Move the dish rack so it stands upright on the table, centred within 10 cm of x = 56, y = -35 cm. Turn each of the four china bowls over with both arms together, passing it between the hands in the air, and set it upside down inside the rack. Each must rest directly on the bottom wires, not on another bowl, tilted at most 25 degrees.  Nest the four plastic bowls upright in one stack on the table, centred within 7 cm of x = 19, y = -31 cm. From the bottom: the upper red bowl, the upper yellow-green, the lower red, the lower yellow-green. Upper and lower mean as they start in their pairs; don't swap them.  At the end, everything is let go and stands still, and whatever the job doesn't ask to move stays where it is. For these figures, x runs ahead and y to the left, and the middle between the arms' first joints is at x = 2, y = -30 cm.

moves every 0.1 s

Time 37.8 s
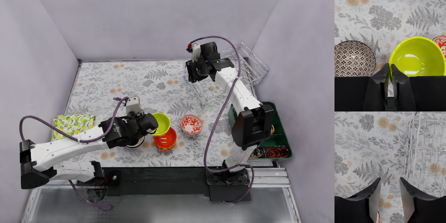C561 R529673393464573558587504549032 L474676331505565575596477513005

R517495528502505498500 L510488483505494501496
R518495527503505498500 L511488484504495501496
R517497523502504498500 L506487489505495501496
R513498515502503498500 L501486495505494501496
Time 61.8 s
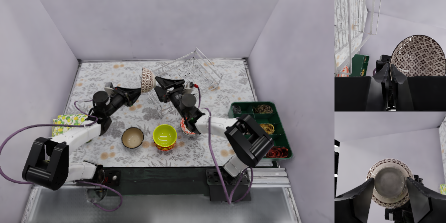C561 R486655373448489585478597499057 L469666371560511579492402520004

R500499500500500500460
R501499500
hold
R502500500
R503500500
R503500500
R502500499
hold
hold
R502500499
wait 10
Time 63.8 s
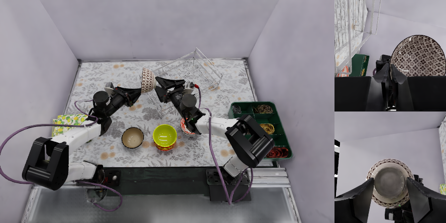C561 R486655373448489585478597499057 L469666370561511579492402520004

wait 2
L500501500500500501531
L500501500500500501531
L500501499500500501526
R499494500 L500505499
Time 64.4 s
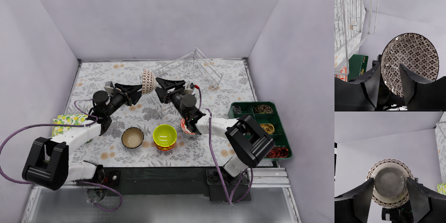C561 R486657373448492585479598497057 L469665371561509579491402518033

R499492499502499502490 L500507498
R499492499502499502490 L499507499
R499492500502499502490 L499506499
R507495501503499500490 L491504492
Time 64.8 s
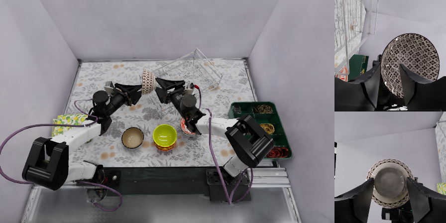C561 R486657373448492585480598497057 L469665371561509579492402517033

R515497502504499498490 L483503486
R516498503507497492490 L476505476500502505500
R514502502510496485490 L473509468501504509500
R506505501512493479490 L483518465502508516500
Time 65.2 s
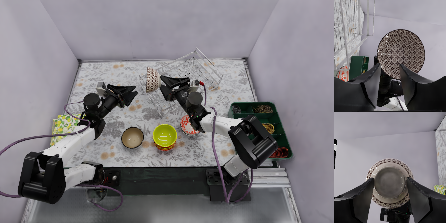C561 R492655375446489584485599502057 L461660366559506581495401511033

R500508498512491476490 L493527466502511521500
R497509498512490474490 L501534469501512524500
R496507499513490473490 L503539470501512526500
R496503501514490473490 L503539471501511526500
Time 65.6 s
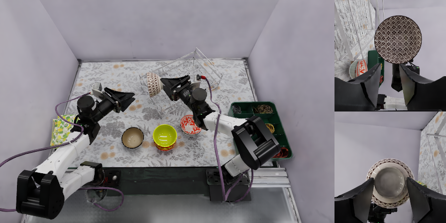C561 R493659375438495578506599511057 L460663358563512577517401502033

R496498502515490474490 L503536471503511527500
R496497503515491474490 L504534472503511527500
R497499502515491474490 L504533472504511527500
R497501503515491473490 L505530472504512527500
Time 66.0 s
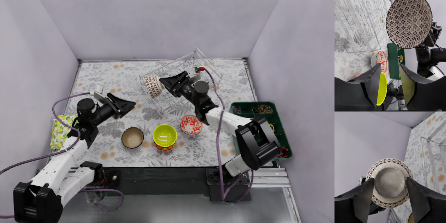C561 R493659376431500572527593525057 L461669351565523572540409493033

R498503503514491473490 L504527474505511526500
R499503504514491472490 L503525476506510526505
R499503503514491473490 L503523478507509526505
R499504503514491473490 L502523478507509527500
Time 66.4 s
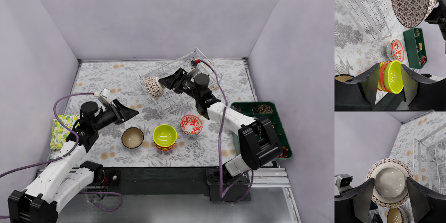C561 R493659377426508567544581539057 L463674343567532567558421479038

R500506503514491473490 L501522479507508527500
R500506504514491472490 L500522479507508527500
R501507504514491472490 L499523480507507527500
R501509505513491472490 L498523480507507527500
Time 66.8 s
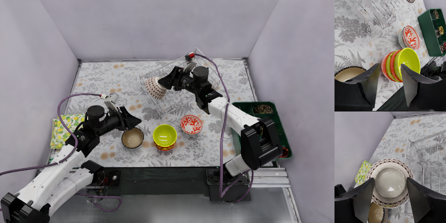C561 R493659378424516563557562554057 L465678337565541564572440465038

R501512505512491472490 L497522481508506527500
R501515506511491471490 L496521482508506527500
R500518506511491471490 L495520483509505527500
R500522506510491470490 L494520485509505527500
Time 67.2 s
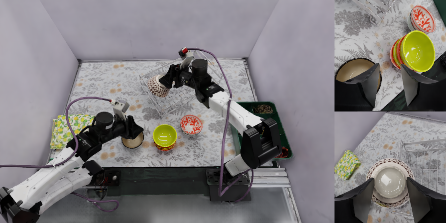C561 R494657380424524560565540565057 L468683329562550561579461452038

R500525505510491470490 L493520485509504528500
R499524505510491470490 L493520486510504528500
R499523505510491470490 L493520487510504527500
R500527508509492473490 L491521491510503526500
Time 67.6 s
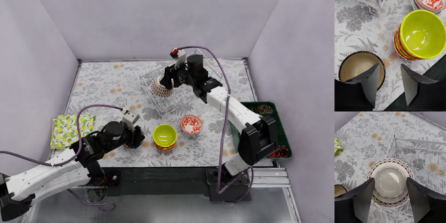C561 R494660381427535558566516573057 L469687323556556561579485441038

R501531510507494476490 L489521495509501524500
R502533510505495481490 L489518498507500521500
R500532508503497486490 L489515501505499516500
R498525505502497490490 L490512503504498512500
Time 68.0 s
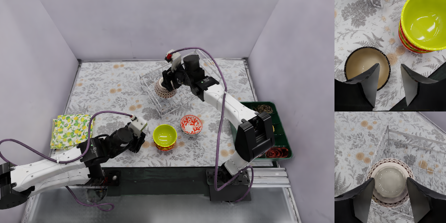C561 R496666383430543558565503576057 L469691321548561563578503437038

R497521503501498494490 L491509503503498509500
R496523502500498495490 L493509501502499508500
R496526501499499496490 L493510500501499508500
R496528501499499496490 L494511500500500508500
